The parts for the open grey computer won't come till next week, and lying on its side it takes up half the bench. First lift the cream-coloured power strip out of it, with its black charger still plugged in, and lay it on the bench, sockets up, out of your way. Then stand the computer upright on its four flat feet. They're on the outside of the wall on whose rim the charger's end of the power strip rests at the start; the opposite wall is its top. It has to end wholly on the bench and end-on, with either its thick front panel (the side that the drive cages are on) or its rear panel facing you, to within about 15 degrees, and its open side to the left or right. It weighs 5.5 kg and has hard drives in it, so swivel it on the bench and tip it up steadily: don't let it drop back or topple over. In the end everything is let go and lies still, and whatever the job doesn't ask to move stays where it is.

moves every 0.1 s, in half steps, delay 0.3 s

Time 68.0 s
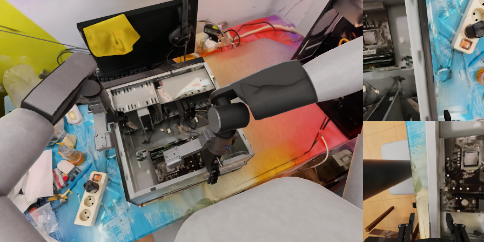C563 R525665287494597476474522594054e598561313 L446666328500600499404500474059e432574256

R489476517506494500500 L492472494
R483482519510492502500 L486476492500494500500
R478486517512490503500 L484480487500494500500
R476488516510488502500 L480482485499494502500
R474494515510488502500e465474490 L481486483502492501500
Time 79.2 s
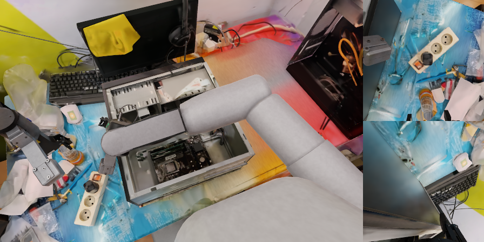C563 R442666334463573558412453502032e542596310 L412653297500600499427499432059e415567222

R507504503
R507504503
R507504503
R507504503
R507504503
R507504503
R507504503
R507504503
R507504503
R507504503
R507504503
R504496506500502500490
R501488509502502501490
R497478512503502503490
R496472516504502506490
R495466517506502507490
R494460519505502509490
R497450523504502510490e519496512
R497438527503504514490e526494515
R493444527505504513490
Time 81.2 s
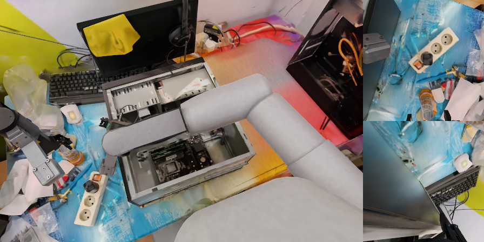C563 R443666333463573557411454502032e543595311 L412653297500600499427499432059e415567222

R494446526505502513490
R497438527505502515490
R499430530506504518490
R495432533506504518490
R494432530506504518490
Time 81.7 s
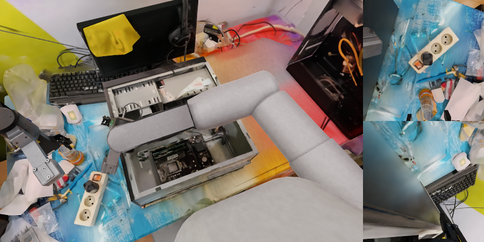C563 R445663333461574555413451503032e547595313 L412653297500600499427499432059e415567222

R495430528506504518490
R497426529506504518490
R499424530506502518490
R497426529505502519490
R499426530505502519490
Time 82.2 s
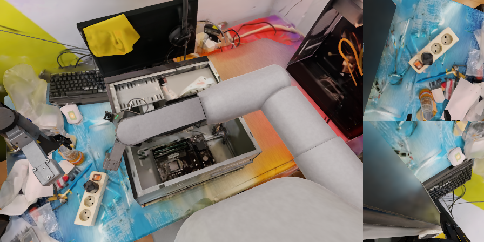C563 R448657334457573554415447505032e553594316 L412653297500600499427499432059e415567222

R499426530506504518490
R499424530506504518490
R499424530505504519490
R500422530505504519490
R501422529507502520490
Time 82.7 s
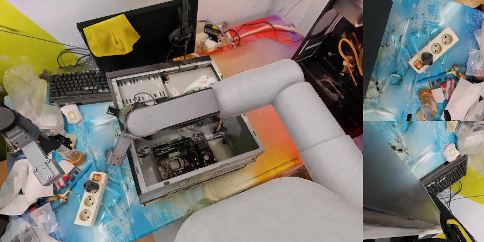C563 R451651335453571552418442506032e560592319 L412653297500600499427499432059e415567222

R497430527508502518490
R497430527506504518490
R499428528506504518490
R503424529505504519490
R503422529507502520490
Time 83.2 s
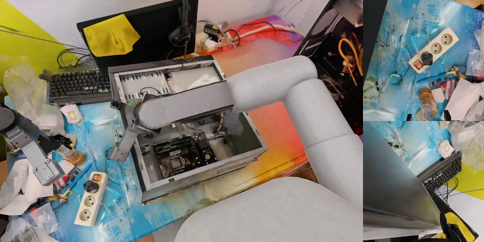C563 R455645337449569551422438507032e566591320 L412653297500600499427499432059e415567222

R503422529507502520490
R503424529505502519490
R501426529506504518490
R503424529508504518490
R506424528507502520490e532502502
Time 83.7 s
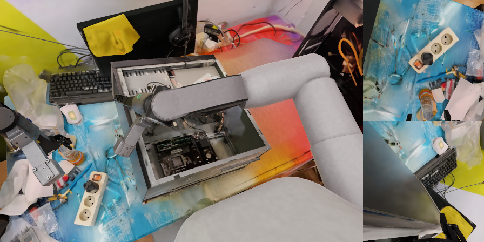C563 R458640338446568550426434509033e573591322 L412653297500600499427499432059e415567222

R506422528507502520490e534504501
R506424528507502520490
R506424526507502520490
R507424529507504520490
R504426528508504518490
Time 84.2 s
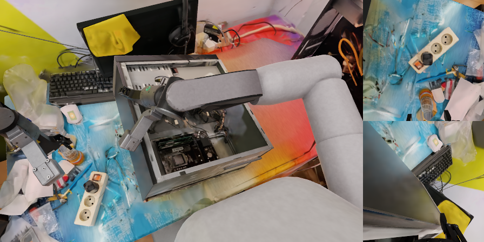C563 R463634340442565548430430510033e580592322 L412653297500600499427499432059e415567222

R506426526508502518490
R508426527507502520490
R510424528507502520490
R509424530507504520490
R512424529507504520490
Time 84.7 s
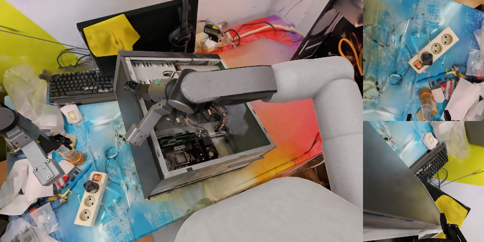C563 R467630341439563547433426512033e587593322 L412653297500600499427499432059e415567222

R512424529507504520490
R508426527507502520490
R510428528507502520490
R513428527507504520490
R515426528507504520490
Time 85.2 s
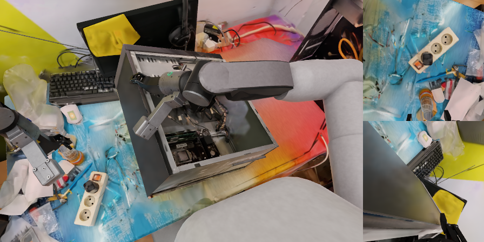C563 R472624343435560546438423514033e595593321 L412653297500600499427499432059e415567222

R516426528507504520490
R516428528508504518490
R516428528508504518490
R513430527508502518490e525510491
R515430526508502518490e528512490
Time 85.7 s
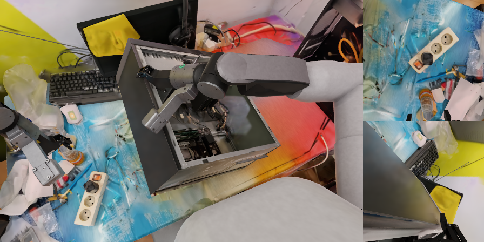C563 R477620345431557545443419516033e602595319 L412653297500600499427499432059e415567222

R519430527509504519490
R520430530509504519490
R520430530507504520490
R521430528507504520490
R522430531508506518490
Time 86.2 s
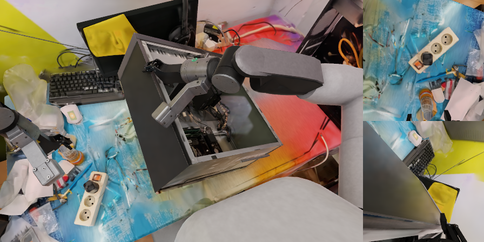C563 R482616346428555543447417517033e608597317 L412653297500600499427499432059e415567222

R519434527508504516490
R519434527508504518490
R523434529509504519490
R526434530509506519490
R526434530508506518490
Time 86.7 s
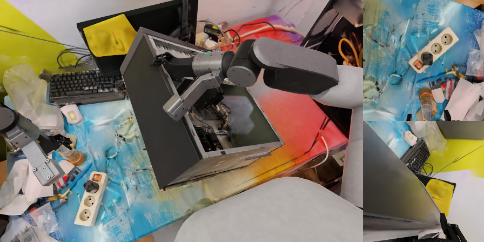C563 R487612348425551542452414520033e615598314 L412653297500600499427499432059e415567222

R527436529508504518490
R527438529508504518490
R522440526508504516490
R523442527507504514490
R526442526507504516490
